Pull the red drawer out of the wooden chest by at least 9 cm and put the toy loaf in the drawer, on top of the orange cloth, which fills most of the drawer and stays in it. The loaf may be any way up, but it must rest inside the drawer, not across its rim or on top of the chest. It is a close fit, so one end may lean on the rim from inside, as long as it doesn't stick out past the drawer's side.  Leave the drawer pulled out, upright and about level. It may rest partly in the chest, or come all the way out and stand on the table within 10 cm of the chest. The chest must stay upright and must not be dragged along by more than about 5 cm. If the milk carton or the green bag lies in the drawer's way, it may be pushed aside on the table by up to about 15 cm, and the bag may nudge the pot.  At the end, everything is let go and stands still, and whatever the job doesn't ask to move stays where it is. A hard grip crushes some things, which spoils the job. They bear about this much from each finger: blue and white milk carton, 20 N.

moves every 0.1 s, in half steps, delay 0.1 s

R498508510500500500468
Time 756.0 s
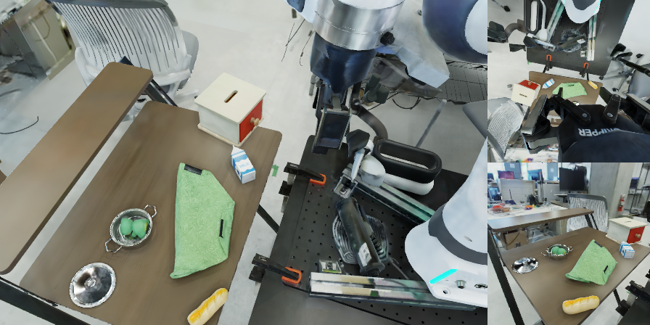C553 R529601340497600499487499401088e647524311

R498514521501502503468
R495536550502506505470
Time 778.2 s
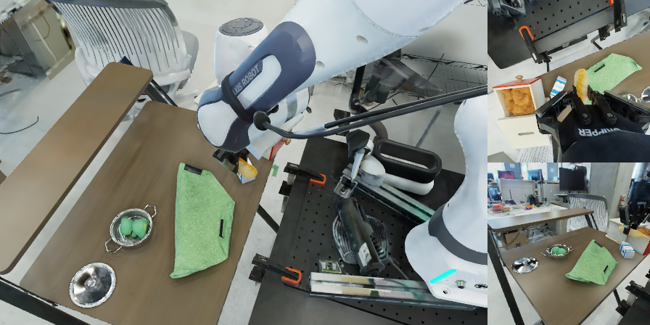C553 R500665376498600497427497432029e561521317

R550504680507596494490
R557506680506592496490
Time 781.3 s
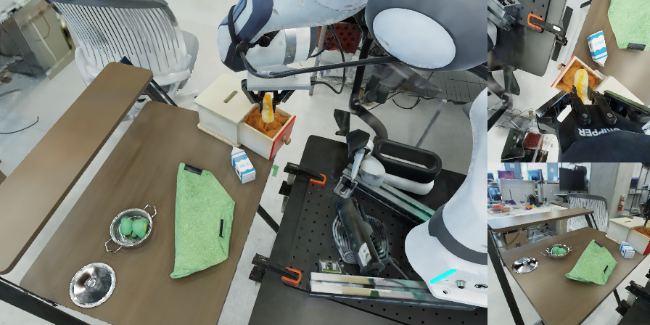C553 R516667417500600500400500494029e548530329

R505502498
hold
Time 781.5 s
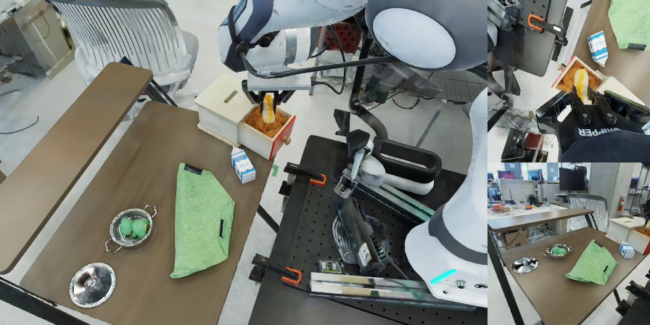C553 R516667417500600499400500494029e548530329

hold
hold
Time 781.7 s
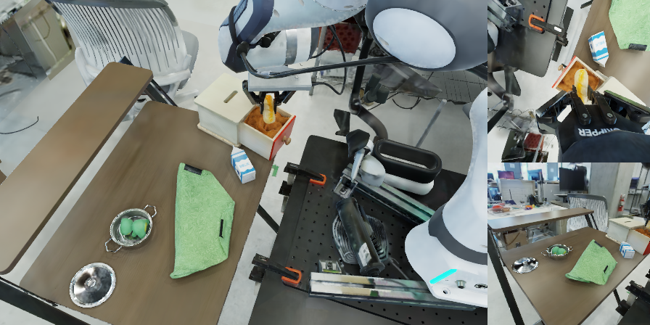C553 R516667417500600499400500495029e548530329

hold
R499506502
R499512502
R499528504
R498544506
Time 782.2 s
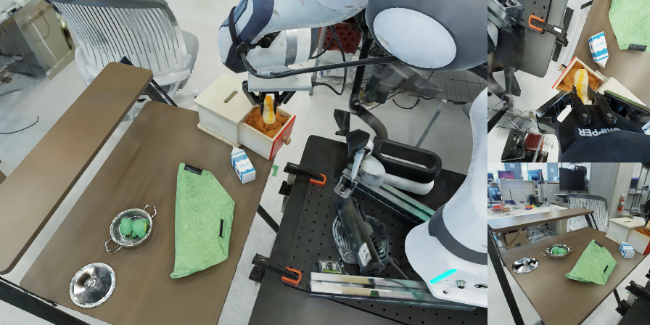C553 R516668416500600499400500494029e548530330

R498556510
R500564515
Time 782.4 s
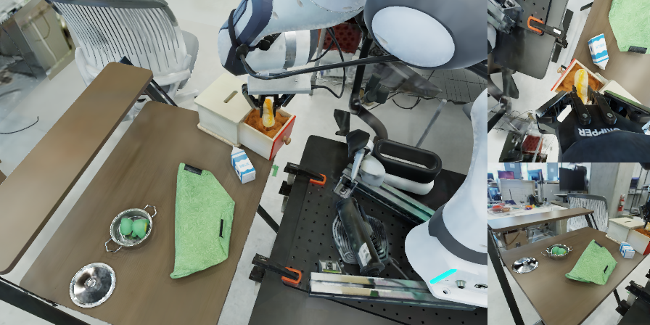C553 R516670415499600497400499494029e548531331

R503558519505500498490
R503552520506500496490
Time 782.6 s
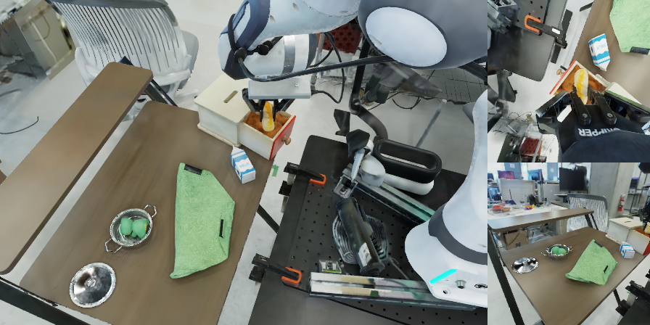C553 R516674414499600497400499494029e547532332

R499538523508500497490
R495526524507500499490
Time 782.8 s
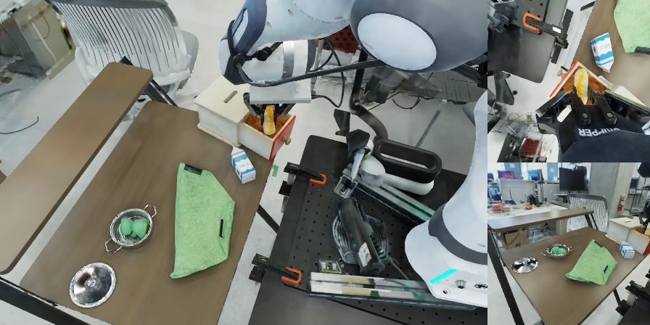C553 R517676414499600497400499494029e545533332

R493520523507500499490
R495516524
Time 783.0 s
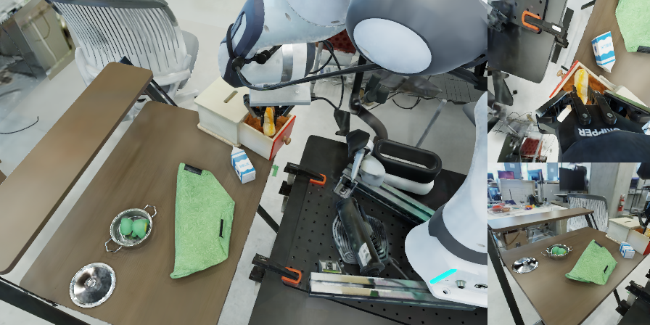C553 R517677414499600498400499494029e545534332

R495516522
R495516522
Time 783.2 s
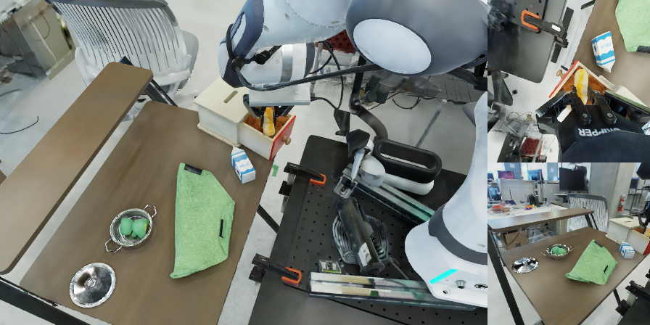C553 R516677415499600498400499494029e545534333

R497516518
R498512514
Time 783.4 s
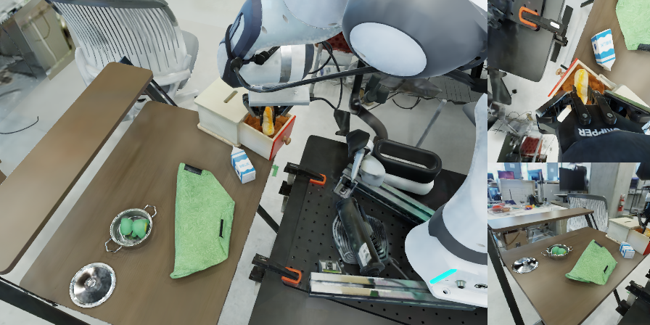C553 R516678416499600499400499494029e544535333

R501508509
R500504504
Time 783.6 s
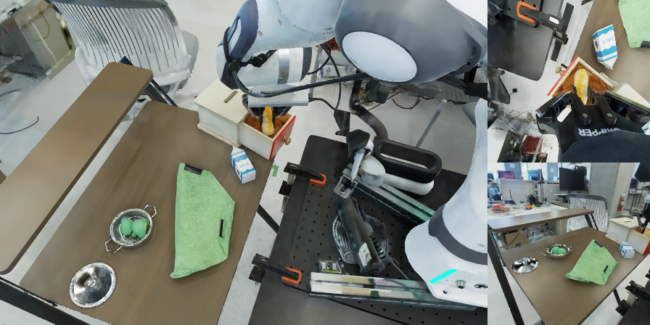C553 R516679417500600500400500494029e542536333

hold
hold
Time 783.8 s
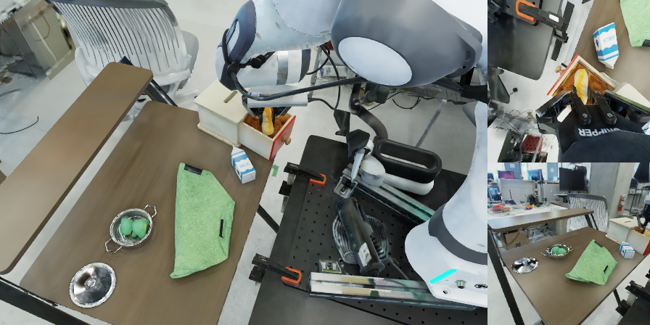C553 R516679417500600501400500494029e542537333

hold
hold
R501498498498500499515
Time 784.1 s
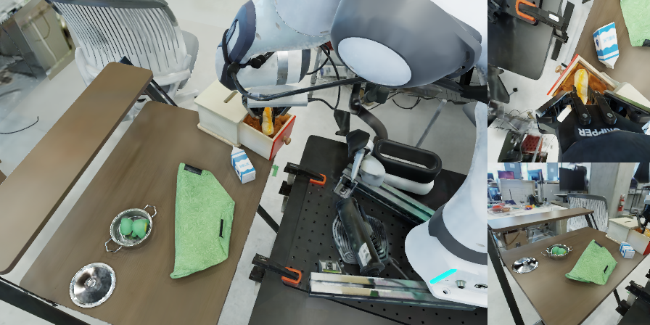C553 R516679417500600501400500494029e542537333

R501498498498500499516
R499498497498500499516
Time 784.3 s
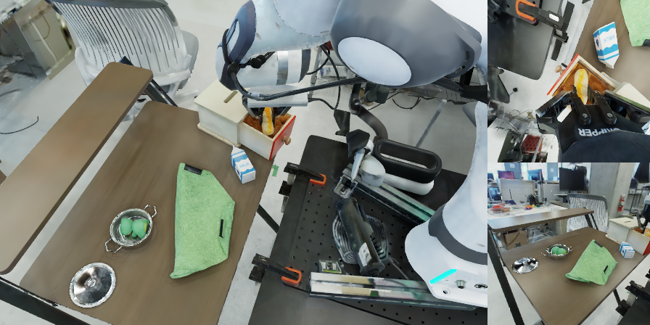C553 R516679417500600501400500494035e542537333

R499496497498500499509
R499486497
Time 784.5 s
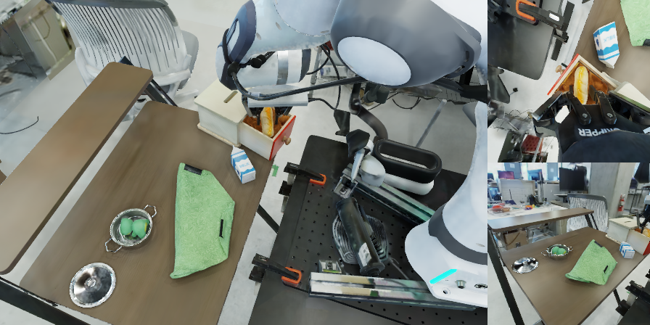C553 R516679418500600501400500494045e542537333

R499478497
R500446496
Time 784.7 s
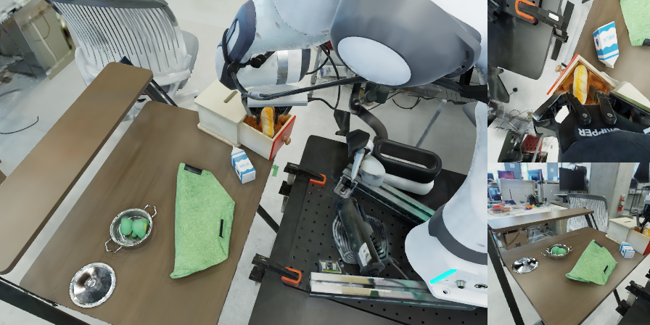C553 R516679418500600501400500494045e542537333

R502416494
R501390487
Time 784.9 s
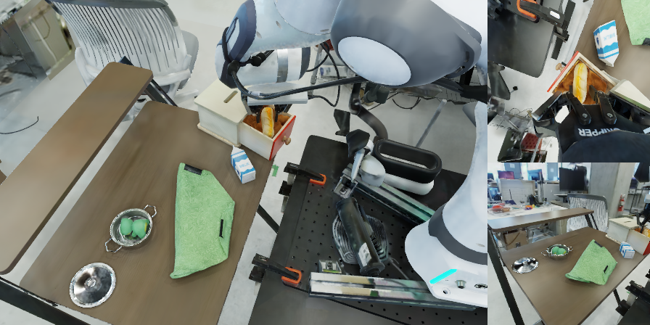C553 R516675420502600502400502492045e543536332

R498378478495504502500
R501398470494506504500
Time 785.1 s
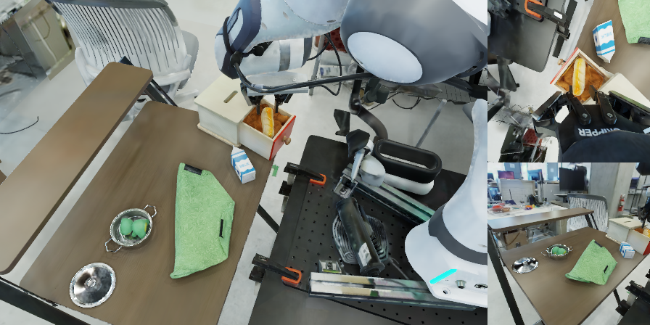C553 R515667422502600503400502491045e546532329

R505424465492506503500e574438487
R513458462492506503500
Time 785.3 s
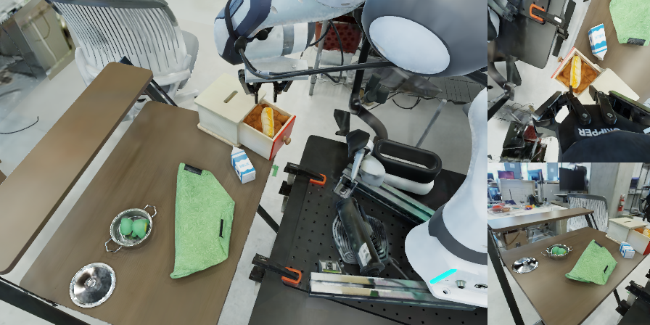C553 R514660422501600503400501491045e550529328

R514480465493506501500
R513490467493506501500
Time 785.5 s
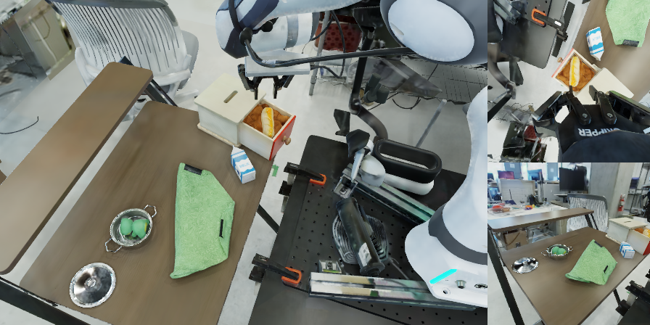C553 R515658421500600503400500492045e552527328

R512492470494506500500
R510492474496506499500
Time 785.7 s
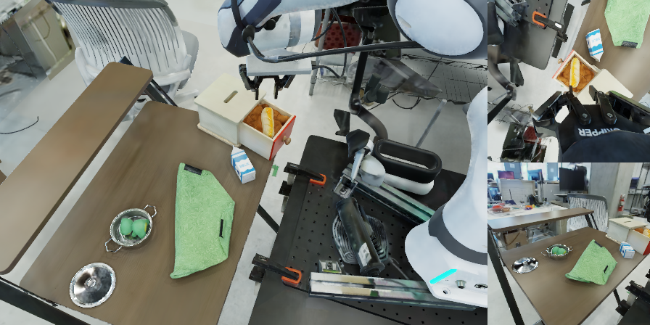C553 R515658420500600502400500492045e553527328

R510492474496504499500
R507492477
